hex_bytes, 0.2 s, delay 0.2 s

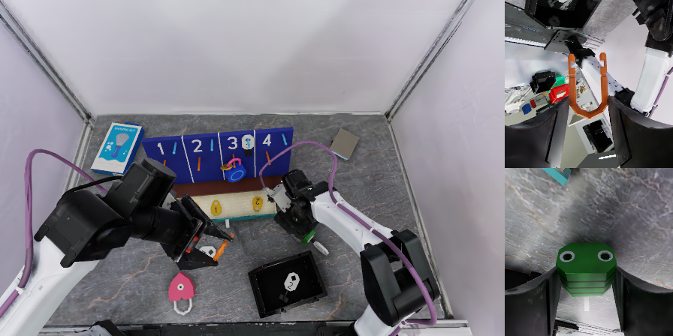R 163 853 234, -5 100 6, 70 0 72, 58. L -58 547 119, 62 78 3, 53 -45 72, 46. Camera 877, 1 88 47, 100 -1 0

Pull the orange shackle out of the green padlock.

8008008007F97FD80111E7FC8017FE800800800FFF
